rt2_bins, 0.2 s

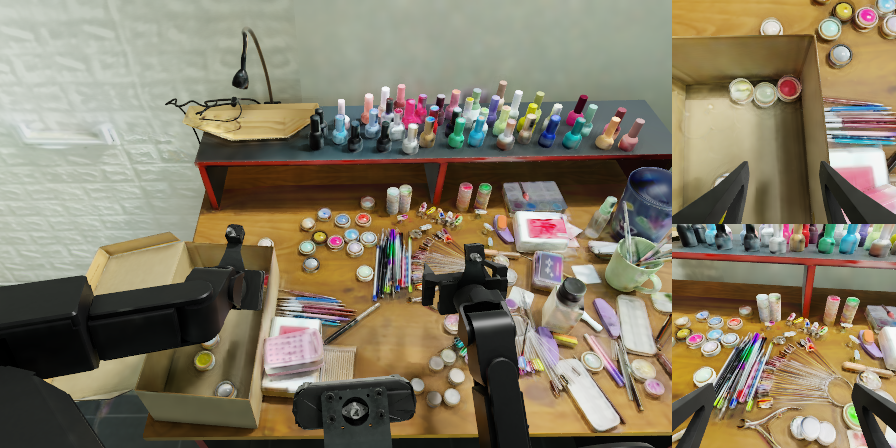R 446 -227 158, 95 1 -32, 1 -100 1, 99. L 451 159 136, 53 -11 -84, -19 -98 1, 51. Camera -42 19 855, 66 -4 -75, -9 -100 -2

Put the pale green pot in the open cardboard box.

0 128 128 128 128 128 128 4 136 108 132 130 135 125 125
